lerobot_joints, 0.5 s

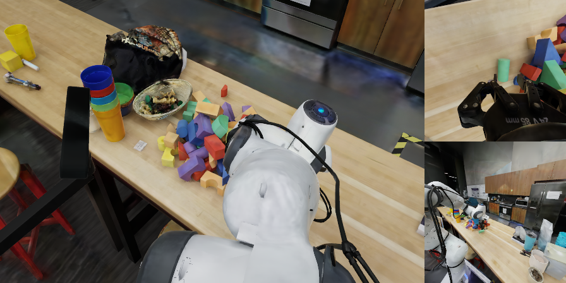R joints 0 -28 8 -157 21 136 22, 392 82 83, 11 20 -97, 47 85 23, 54. Camera -187 -7 873, 61 29 -74, 42 -91 0
{"j1.pos": -0.4, "j2.pos": -27.6, "j3.pos": 8.1, "j4.pos": -157.1, "j5.pos": 21.1, "j6.pos": 136.5, "j7.pos": 21.6, "grip.pos": 62}

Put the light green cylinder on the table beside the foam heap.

{"j1.pos": 1.7, "j2.pos": -20.4, "j3.pos": 8.4, "j4.pos": -158.6, "j5.pos": 23.5, "j6.pos": 145.2, "j7.pos": 19.6, "grip.pos": 63}
